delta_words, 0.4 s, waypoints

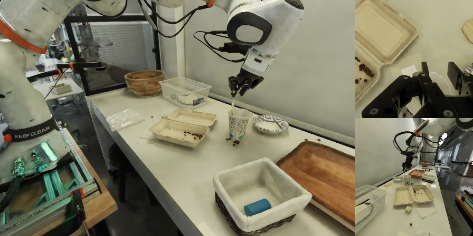R 235 245 678, -15 86 50, 97 2 26, 35. Camera 430, -2 45 89, 100 5 0

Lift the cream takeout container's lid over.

R left 88 down 15 away 80 tipnear 17 ccw 25 tipleft 1 close 1
